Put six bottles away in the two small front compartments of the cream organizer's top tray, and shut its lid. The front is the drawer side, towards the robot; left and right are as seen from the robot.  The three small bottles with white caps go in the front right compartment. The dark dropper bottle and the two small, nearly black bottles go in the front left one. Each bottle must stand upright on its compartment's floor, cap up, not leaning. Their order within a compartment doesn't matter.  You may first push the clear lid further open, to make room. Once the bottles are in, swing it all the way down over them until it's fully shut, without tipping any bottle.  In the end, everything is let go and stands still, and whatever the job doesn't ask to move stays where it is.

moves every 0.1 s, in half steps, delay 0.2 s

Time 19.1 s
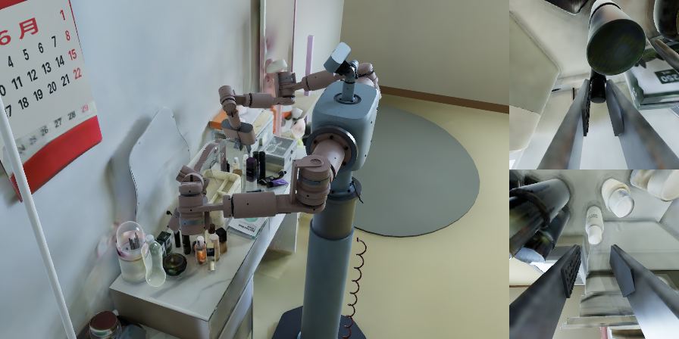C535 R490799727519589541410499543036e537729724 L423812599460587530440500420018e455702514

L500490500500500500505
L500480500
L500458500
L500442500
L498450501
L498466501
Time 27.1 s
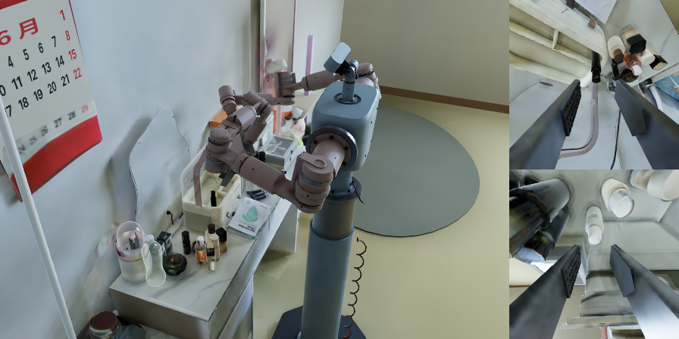C535 R490799727519589541410499543036e537729724 L469770619451587491516499401042e471693568

L493574393496530469500e443612355
L496574383500528474500e462614341
L498564382501524480500e483602345
L500550399501518487500e498580373
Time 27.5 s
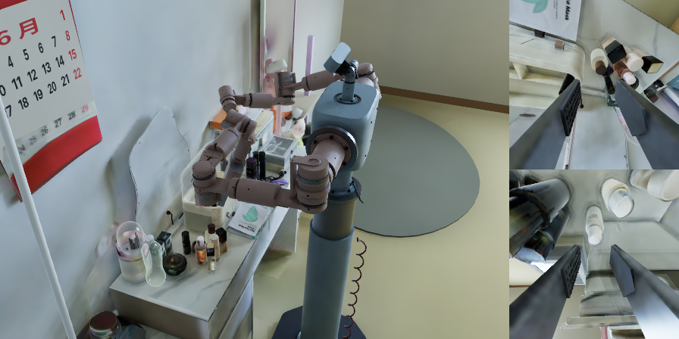C535 R490799727519589541410499543036e537729724 L468785598469595498489495401042e461713543

L502530435501510493500e506548418
L500512472e504520466
L500504494
hold
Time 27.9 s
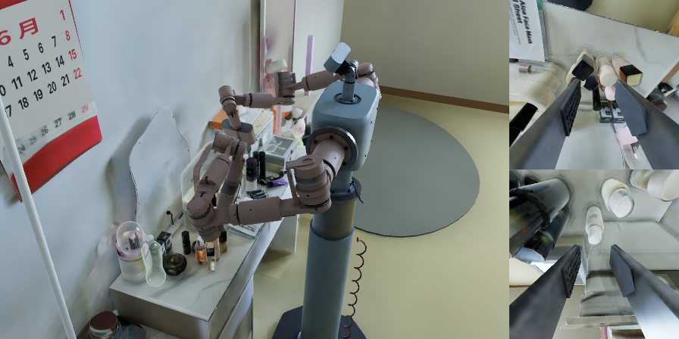C535 R490799727519589541410499543036e537729724 L468792584476597501480496402042e459725523

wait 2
L481506506501498504500e500496500
L435522520506492515500e497492493
L382538528509488527500e497486486
L349542522509488533500e495484483
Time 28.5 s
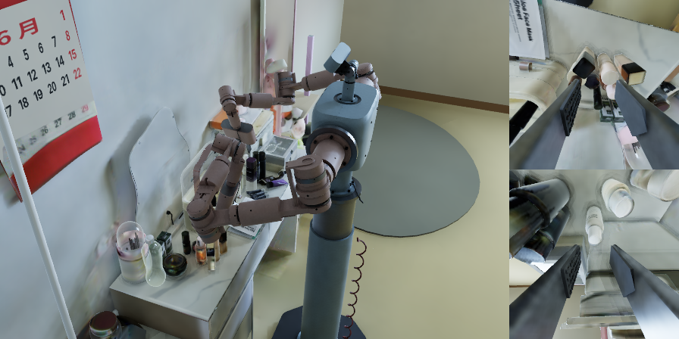C535 R490799727519589541410499543036e537729724 L463794587471596503481498402042e459725522

L353534510506492532500e496486480
L399520500503496523500e497490486
L458506498502498510500e498496494
L491500499
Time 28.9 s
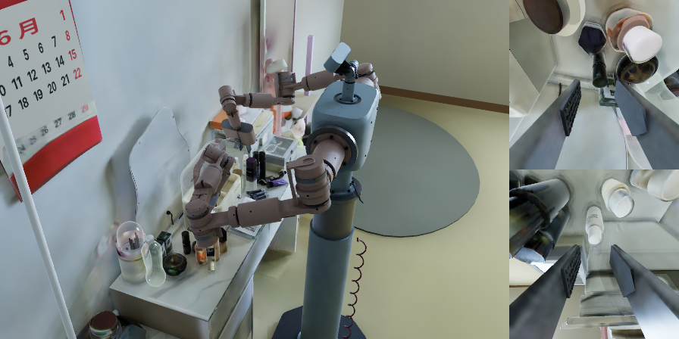C535 R490799727519589541410499543036e537729724 L438800590453588505488500401042e458723519

hold
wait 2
L499512498
L497524499
L497530499
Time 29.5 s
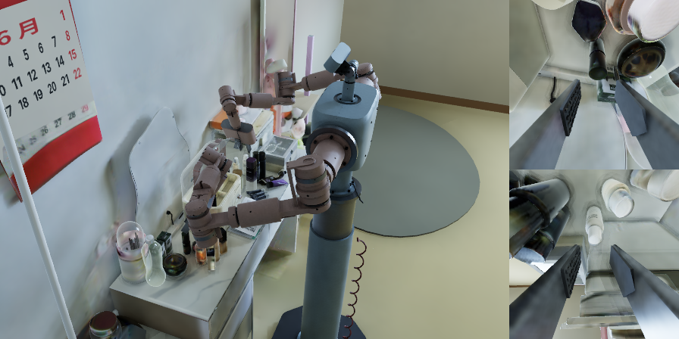C535 R490799727519589541410499543036e537729724 L434801590451587506489500401042e458723519

L499520498
L502520499
L500526500
L502530499
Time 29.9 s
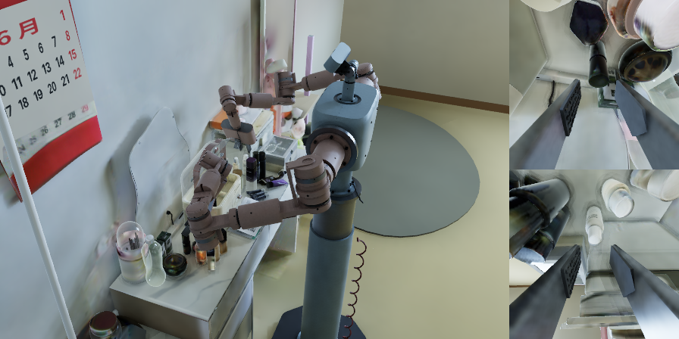C535 R490799727519589541410499543036e537729724 L434805590451587506488500401042e459725518

L501520497
L502518499
L500520500
L500514500497500499481
